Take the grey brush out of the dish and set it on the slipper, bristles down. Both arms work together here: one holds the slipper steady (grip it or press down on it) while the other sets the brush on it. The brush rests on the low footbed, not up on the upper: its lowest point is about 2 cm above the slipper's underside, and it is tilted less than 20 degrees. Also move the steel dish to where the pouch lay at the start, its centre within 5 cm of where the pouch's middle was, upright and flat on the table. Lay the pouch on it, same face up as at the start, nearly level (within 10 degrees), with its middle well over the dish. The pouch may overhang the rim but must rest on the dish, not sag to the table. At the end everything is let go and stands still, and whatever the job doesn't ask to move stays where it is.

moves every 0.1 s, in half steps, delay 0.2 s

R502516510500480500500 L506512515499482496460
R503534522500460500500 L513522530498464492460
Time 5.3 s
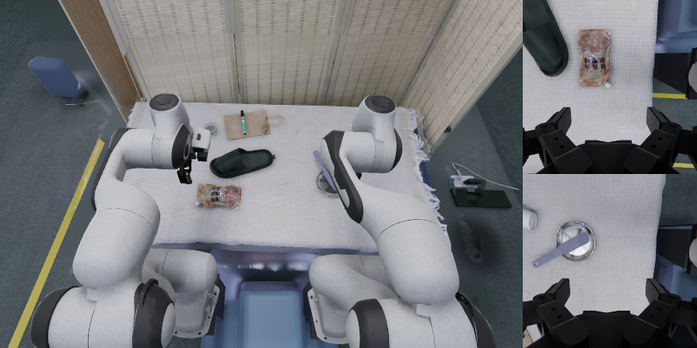C561 R567722378501600502496502400085e561640259 L440725381499600500496500400085e436640263

R507562537498432499500 L525542554497438486460
R507588548495412497500 L532560575492420483460
R506608554493400497500 L533574589485408481460
R507614558493394497500 L535580599481404480460
R508614560493392496500 L537582604478402478466
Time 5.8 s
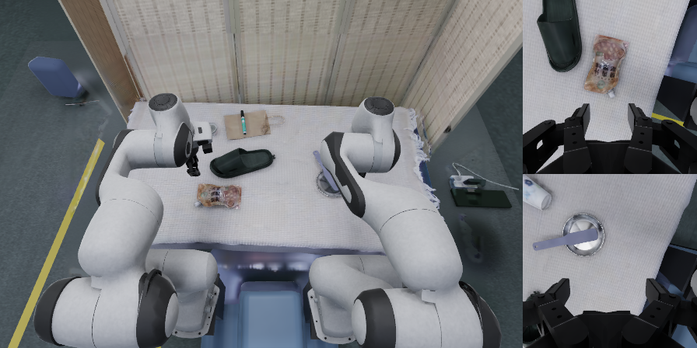C561 R568728383501600504530504405085e563638264 L444729387505600503527502404039e437638269

R510612559493390496500 L537580606476402477482
R510608559493390496500 L539578606474402477500
R510604561495390495500 L539576604472402478500
R511602565495390495500 L539576604468402479500
R512602567495390495500 L541576603468402479500
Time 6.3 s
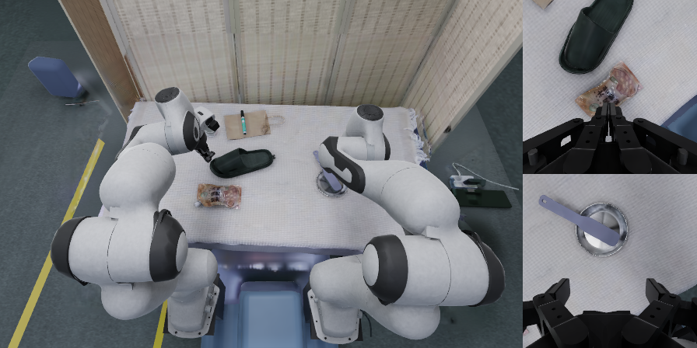C561 R569748393499600503584502447085e568633285 L451741404518598500578485440001e439633293

R512614567495392495500 L541582603464402480499
R510624568495394497500 L541588603464404480499
R508648562495408497500 L537604596463412482499
R509666555495420497500 L534618593465418483499
R507656539495446495500 L527618570472442486499
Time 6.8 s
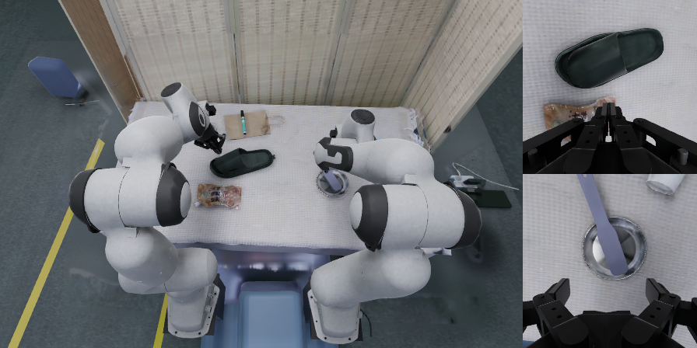C561 R570766404499600503599501515085e565634309 L457754420531595497595469501001e438635318

R504640528495468495500 L520612551481462490499
R502604518495484497500 L516588531490480494499
R501572514498492499500 L511564520495488495499
R503538512 L511536514497494497499
R502516508 L509516510
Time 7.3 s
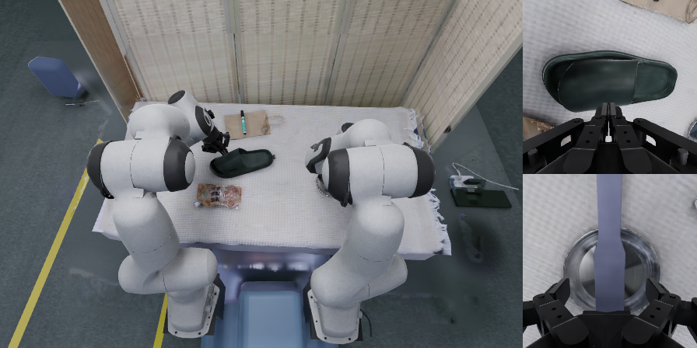C561 R571791409501600500591499542085e557642334 L460773429538593495588466534001e436642338

R501506506 L509508510
R499504504 L508506508
R499504502 L508508506
R499506502 L508508506
R500506502 L507510504
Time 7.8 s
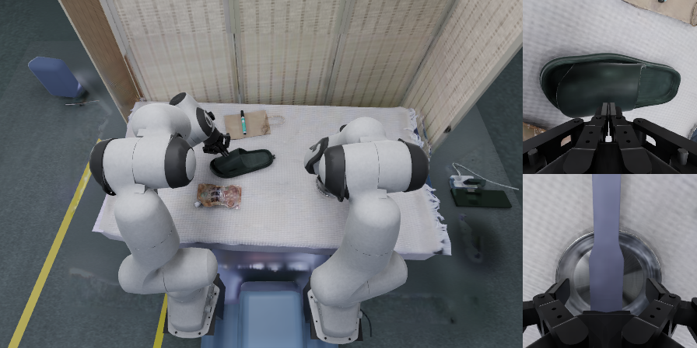C561 R571794410501600500590499543085e557644337 L460775430538592495587466535001e436643340

R500506502 L505510505
R500504502 L503508505
R500504502 L501506504
R500504502
hold
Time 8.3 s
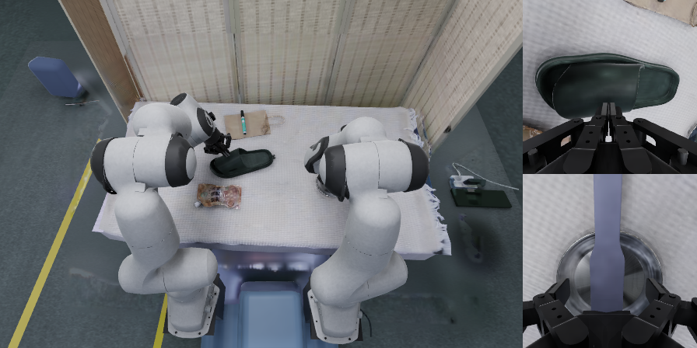C561 R571794410500600500590500544085e557644338 L461776430539592495587465536001e436644341

hold
hold
hold
hold
hold
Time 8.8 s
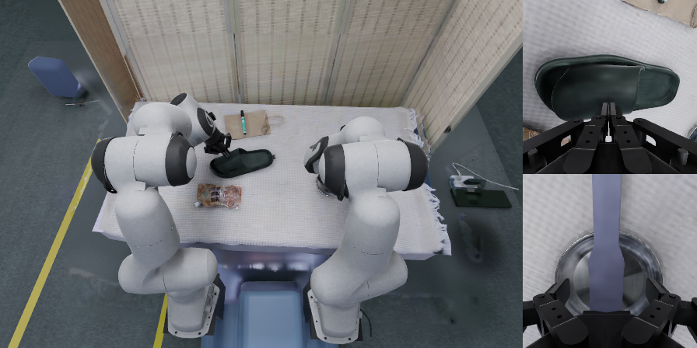C561 R571795410500600500590500544085e557645338 L461777431539592495587465536001e436644342

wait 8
R495500503500502502460 L500512500
R492500508500504502460 L499526502
R492500508500502500460 L499532502
R496500507500500500460 L500538500
R500500500500502500460 L500540500
R503502495500502500460 L500538500
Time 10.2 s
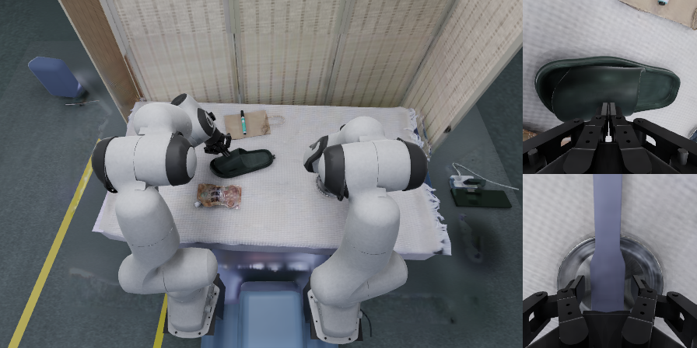C561 R570794411500600501590500543044e556645338 L461778431539592496586465537001e436645343

R503480495498502500465 L500528502
R503460493498502499464 L500522502
R476424504498518499464 L500514502
R451392511498534499490 L501512504
R407396526498558500490 L501512504
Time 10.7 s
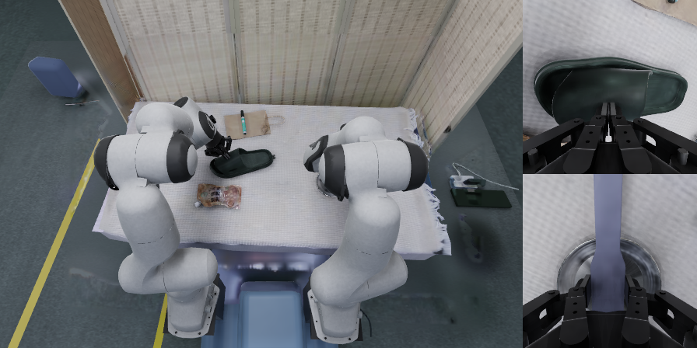C561 R571793412500600501591500542036e556644337 L461781431539592495586466538001e436646345

R376414533498576500490 L501512504
R363448538498588499490 L501512504
R364478540495592497490 L500510502
R369494545495594495490 L500510502
R372506551495594495490 L500508502
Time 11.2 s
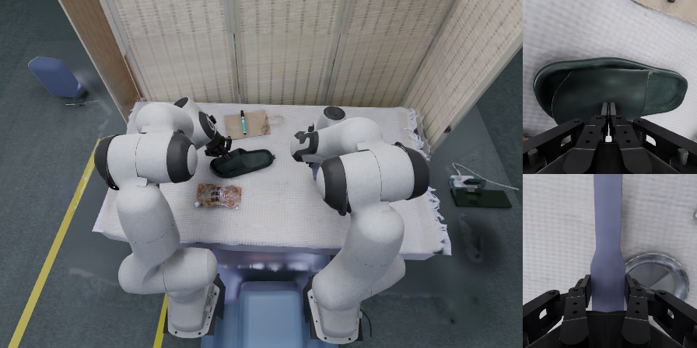C561 R550779419498600502600502501036e553640330 L461782431539592495586465536001e436646345

R374510558495596495490 L500506502
R372512561495598495490 L500506502
R369512564495598497490 L500506502
R367512564495598497490 L500506502
R369526562495594497490 L500506502
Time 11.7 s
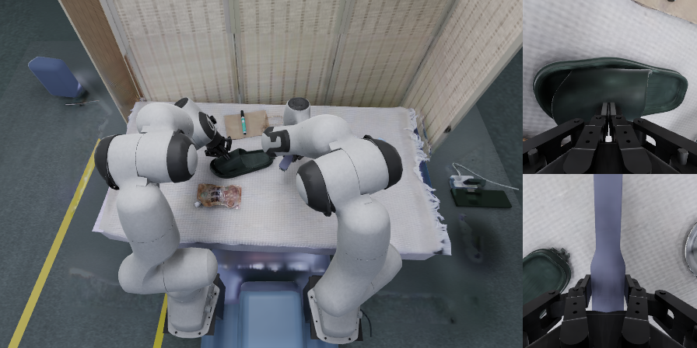C561 R520778429499600502578502438036e541646335 L461782431539592495587465536001e436646345

R370542559495592497490 L500504502
R402566546495568495490 L500504502
R432584532497548495490 L500504502
R468578520497528495490 L500504502
R489562513497516495490 L500504502
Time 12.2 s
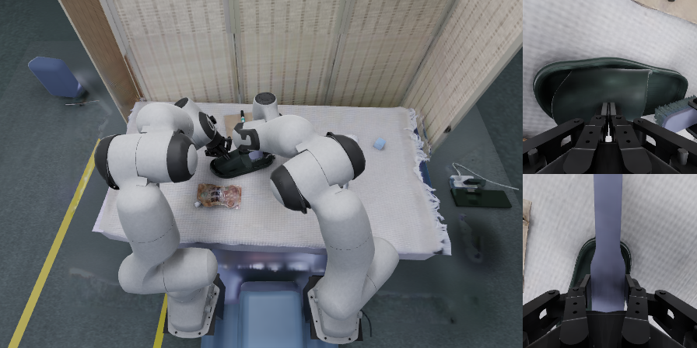C561 R497783436498600501541502409036e529655341 L461782431539592495587465536001e436647345

R499532513499510496490 L500504502
R501508512501508498490 L500506502
R502504510501506498490 L500504502
R504506507500506498490 L500504502
R504506507500506498490 L500504502
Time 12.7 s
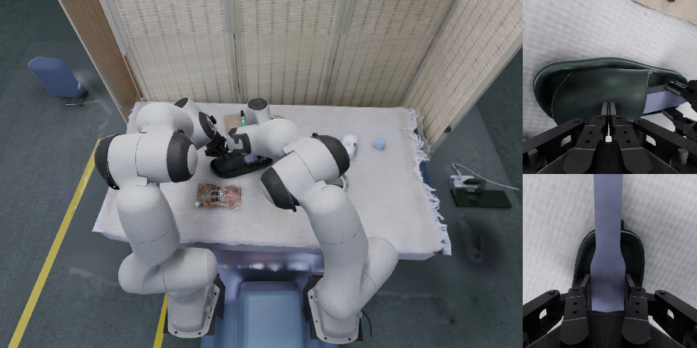C561 R494792437500600500535500406036e523662345 L461782431539592495587465536001e436647345

R504506507500506498490 L500504502
R505506505 L500504502
R505506505 L500504502
R505506503 L500504502
R505504503 L500504502
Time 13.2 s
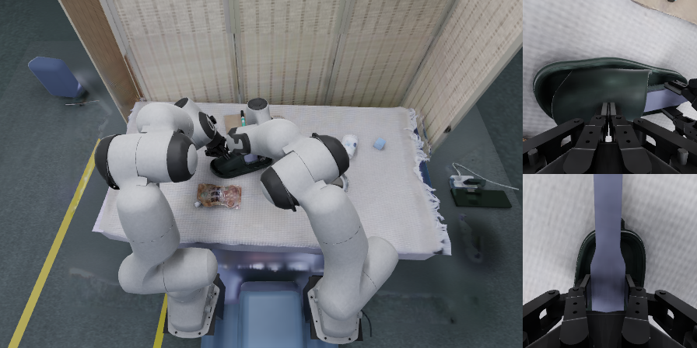C561 R494792438500600500533500406036e523662345 L461782431539592495587465536001e436647345

R504504501 L500504502
R506504501 L500504502
R506504499 L500504502
R506504499 L500504502
R506504499500500498540 L500504502498500500540
R506504499500500498540 L500502502498500500540
R506504499500500498540 L494474493500506502540
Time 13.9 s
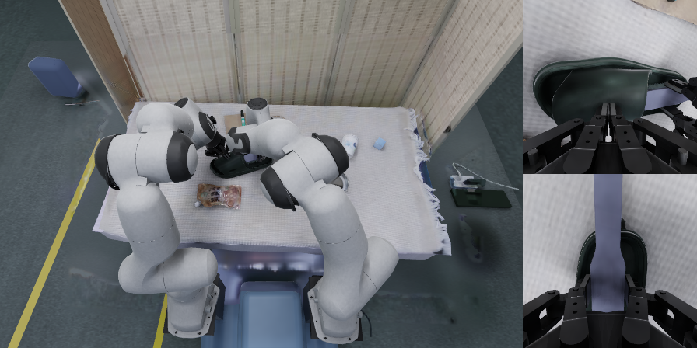C561 R494792438500600500532500405036e523663346 L461782431539592495587465536001e436647345

R504502499500500498540 L485448481503512503540
R502470500500498500528 L462436445513534511540
R498440500502498500515 L440426411521556518540
R528404487500486500500 L419434373526572525531
R558378468500476500500 L407444349527580529518
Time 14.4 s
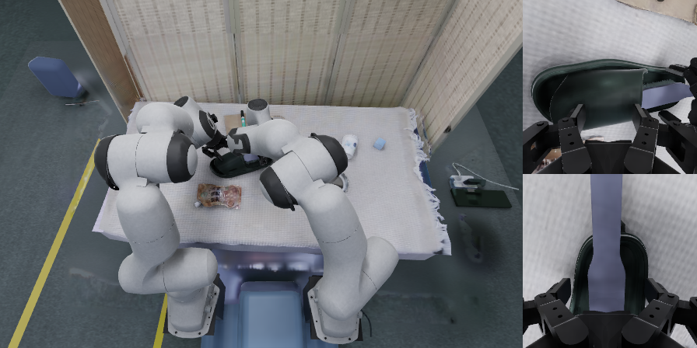C561 R494793439500600500532500405085e524662345 L460779431537593496591465521067e436645341

R606390442498458500500 L402456338528584530506
R643412419498444500500 L404464338526586533500
R669446399496434501500 L407470341522586532500
R676468391497430503500 L408474345520586532500
R671480390499428502500 L411496348517586531500
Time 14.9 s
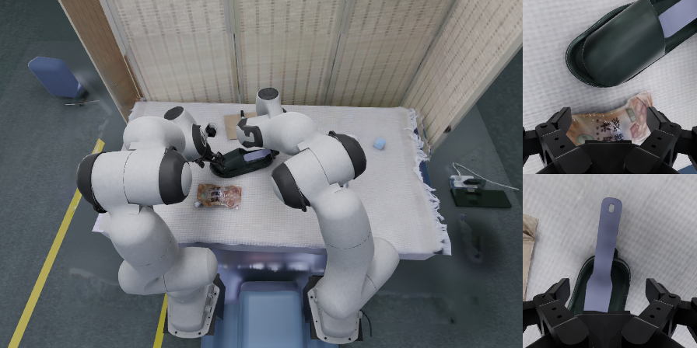C561 R508779438502600501550500413085e532654341 L447776411522597496593478470085e436637326

R662484392501426504500 L412516352515584529500
R652492395501426504500 L428560377512566524500
R647498398503426503500 L446596402507550519500
R623536410503438503500 L466600434503530514500
R597572422503448503500 L483598461500516508500
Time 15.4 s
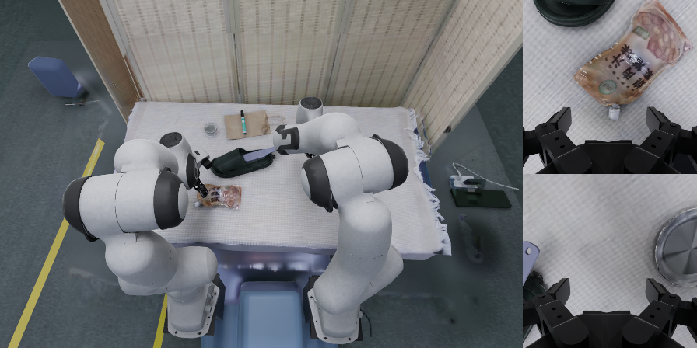C561 R545780423502600499584498446085e548644335 L432783388503600500565498424085e436634316

R552588441503464503500 L489580480499506502500
R515592459503478503500 L491562490
R493578477500486502500 L492536494
R485562487500490502500 L489516498
R484534493502492501500 L490500500
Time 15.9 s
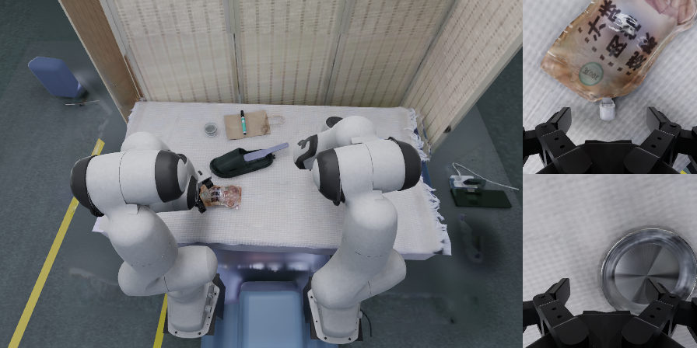C561 R560792415501600499593499463085e553644337 L431797383501600500559499420085e434637328

R489512498503494503500 L492494500
R492496500503494503500 L491492498
R494490499503494503500 L493492496
R493490497503496503500 L492494494
R493492496503496503500 L495494495
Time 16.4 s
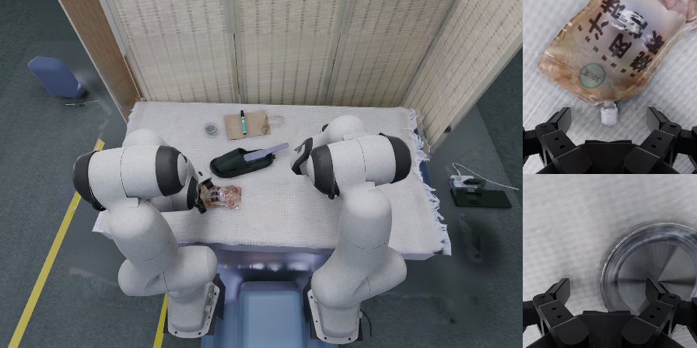C561 R559799414502600499594498465085e551648342 L431799384501600500559499420085e433639331

R492492494 L497494495
R494492493 L499494496
R496492493 L501494496
R498492490 L501494496
R500492490 L501494496
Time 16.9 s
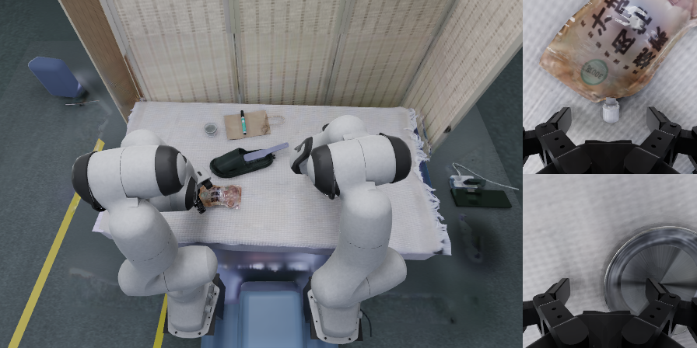C561 R558799415501600500594499467085e551648342 L430799383500600500560499420085e432639331

R500494492 L501494496
R499496494 L501494496
L501494496
L501496496
hold
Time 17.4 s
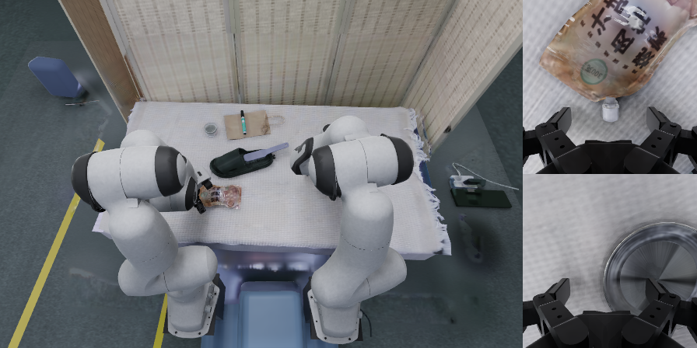C561 R558798413500600500594500466085e551647341 L430798383500600500560500420085e432639331

hold
hold
hold
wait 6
R503506503500500500460 L503504505498500500460
R505508505500500500460 L506506509498500500460
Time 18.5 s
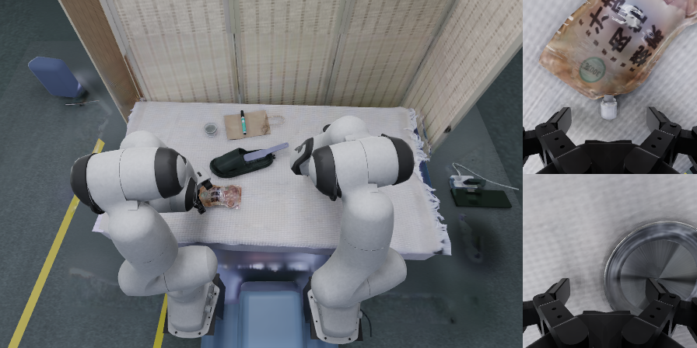C561 R557798413500600500594500467085e552647341 L430798383500600500560500420085e433638330

R505508505500500500460 L506506509498500500460
R505508505500498500460 L504506509498500500460
R503508503500498498460 L504504507498500500460
R500506502500498498460 L501504506498500500460
R500506502500498498469 L501502506498500500468
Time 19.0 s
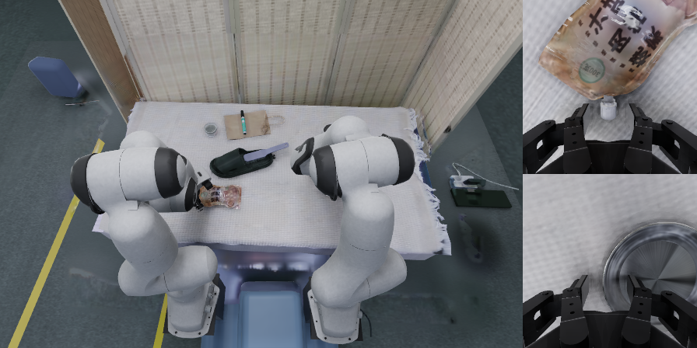C561 R558798413500600501594500466031e552647341 L430798383500600500560500420032e433638330

R500506502500498498485 L501502506500500500482
R502488501498498499491 L501488506500500500482
R502470501498498499491 L501472506500500500482
R510426498498498499491 L493442506
R515384494 L485412506
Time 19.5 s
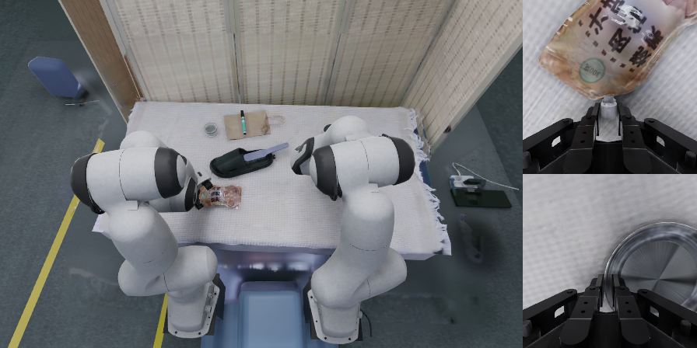C561 R558797414500600501594501466009e552646340 L430798383500600500560500420018e433638328

R509342486498502499491 L450400508
R501314477498508500493 L420398509
R438344465500518500494 L390422505
R383386456500526500500 L373450501
R336440450498530499500 L366476499
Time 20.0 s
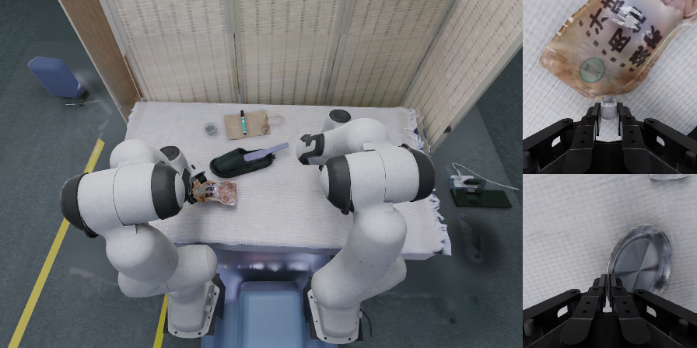C561 R559777415499600501594501465003e556639328 L424786383499600498560499420018e434634316

R316480451497530495500 L365492503
R318500459494532493500 L366496507
R326506467496532493497 L363500514
R334506477496534493497 L362506516
R335504489496534493497 L359514519
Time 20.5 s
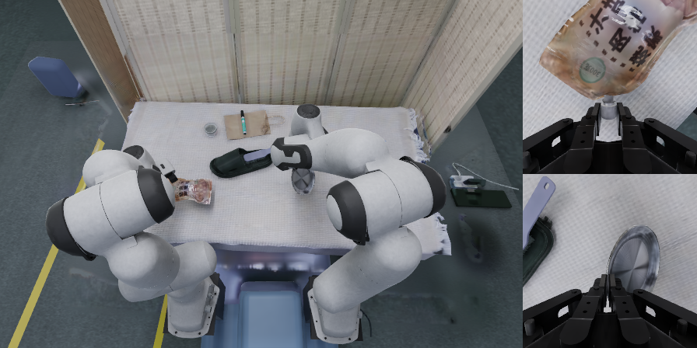C561 R526765407497600501585503448003e555635315 L399780381499600501561501421018e431633309

R331506497496534493497 L362518518
R327508499496534493497 L364520517
R323510500496536493497 L385520519
R321510499496536493497 L404518520
R320512501496536491497 L439518520
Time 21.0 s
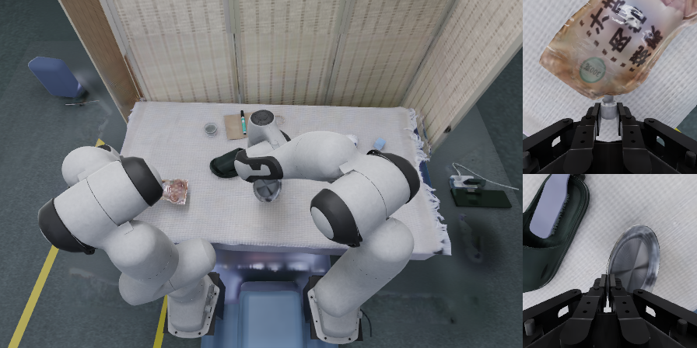C561 R492765401497600501573503431003e546637318 L375779380499600501561502421018e425634314

R320514503498536490497 L466516520
R336544510500532490497 L484514518
R352574516500528490497 L492512516
R401604533500518490497 L491510514
R442622549502512489497 L493508514
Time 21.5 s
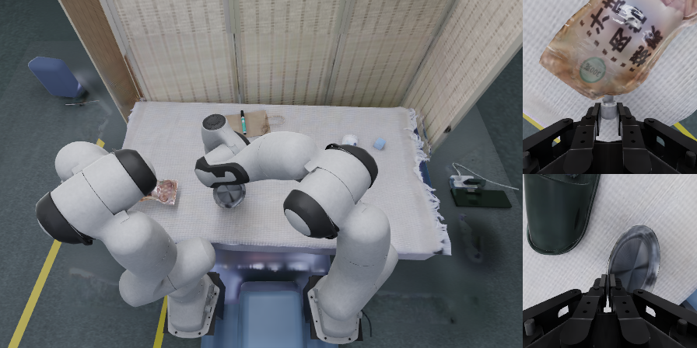C561 R457767397496600500556502417003e532644325 L367780381499600500561501421018e421636319

R472612558502506491497 L494508512
R485592557504504493497 L497506507
R491580549504504493497 L501504504
R493578541504502493496
R496578536504502493496
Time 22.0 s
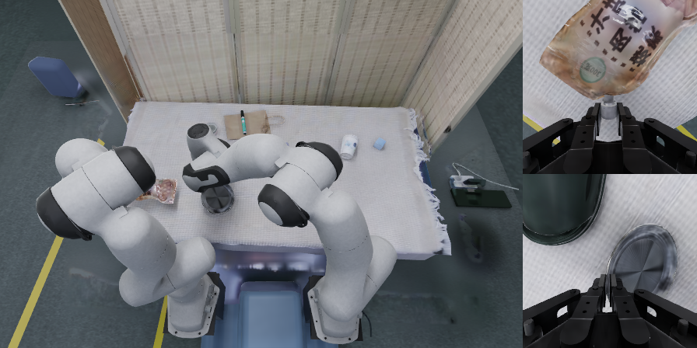C561 R445784401497600498552500414004e520656335 L365781383500600500560500420018e420637321

R496580534504502493495 L501496498
R499566529504500493495 L500496498
R500552527504500493494 L500496498
R504536524504500493494 L500496498
R505526521506500492494 L501496498
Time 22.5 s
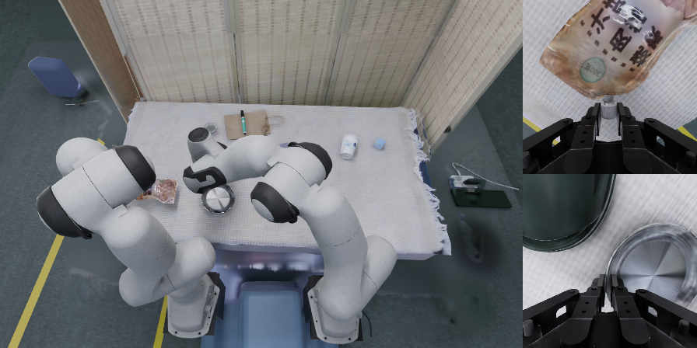C561 R444793404498600497551499414006e516663339 L365782383500600500560500420018e420637322

R505520521507500494494 L502496500
R507518519507500494494 L502496500
R507518519507500494494 L502496500
R507518519507500494494 L502496500
R504518518505500495494 L502496500
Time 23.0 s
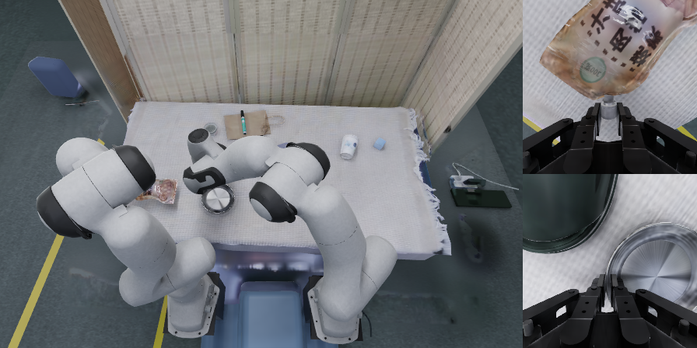C561 R444795404498600498551499414006e515664340 L365782383500600500560500420018e420637322

R503514514 L502496500
R500508510 L502496500
R499502506 L501496498
L501496498
L501496498
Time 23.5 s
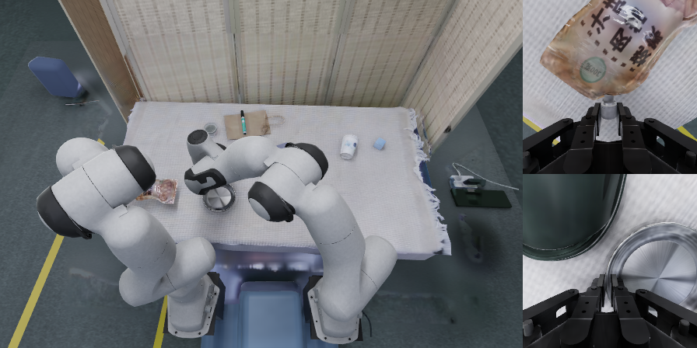C561 R444797407500600500551500414006e514666341 L365782383500600500560500420018e420637322

L501496498
L501498498
L503500497
L503502495
L503502495
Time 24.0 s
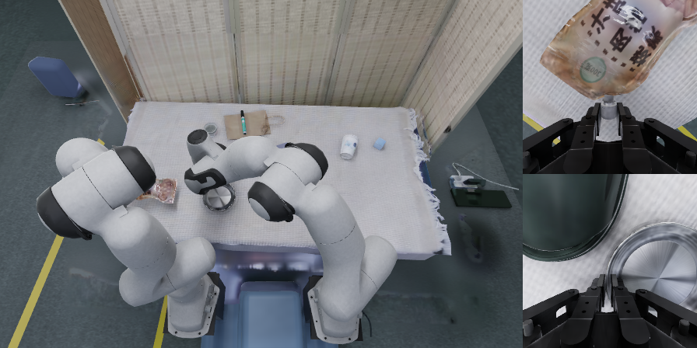C561 R444797407500600500551500414006e514666341 L365781383500600500560500420018e420637321

L503502497
hold
hold
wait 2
R500502498500502498525
R500500498500502498525
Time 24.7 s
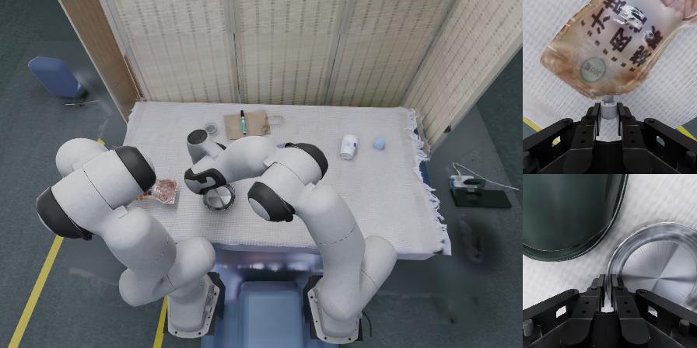C561 R444797407500600500551500414006e514666341 L366781383500600500560500420018e420637321

R500500498500502498525 L520500499
R499496496498500500514 L541500501
R497462495 L574500501
R497430495 L599498501502498500490
R503380497 L618496503
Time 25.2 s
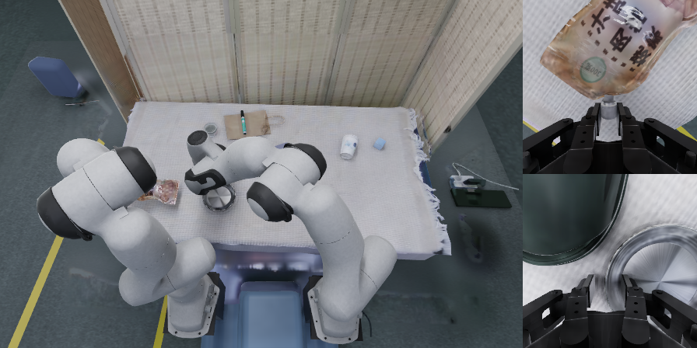C561 R445799407501600500551500414031e514666341 L370782382501600499559499420018e421636320

R515338494 L626496501504498499490
R556326511 L628494501
R595332529 L625494499
R637382548 L622494502506496501490
R663430556 L622494502506496501490
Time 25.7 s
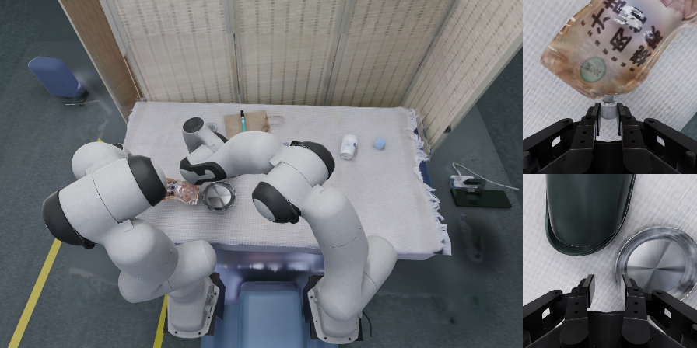C561 R444781411500600502550501413031e518660339 L391782382503600499559497419018e427634315

R652470542494496499500 L622496504506496499490
R627488524494496499500 L622496504506496499490
R575490497494496501500 L620508505506494501490
R534486478495494503500 L616518506506494501490
R509480467497494505500 L592538505506494501490
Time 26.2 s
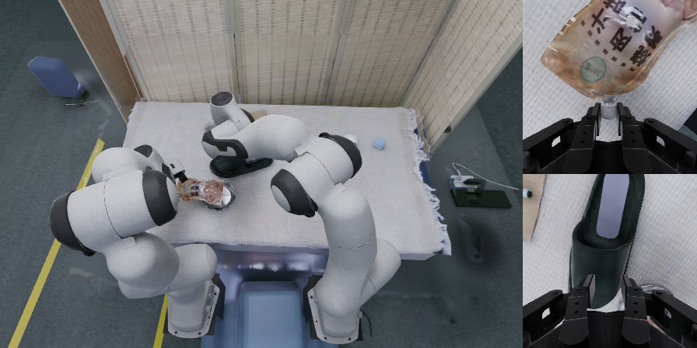C561 R471771427503600501549500413031e529653339 L417782382505600501559498419018e433633310

R500478465497494505500 L567554507504496499490
R502478467497494505500 L535558508
R505478468497496505500 L515562511
R506478472497496505500 L501562514
R505482478 L498560517
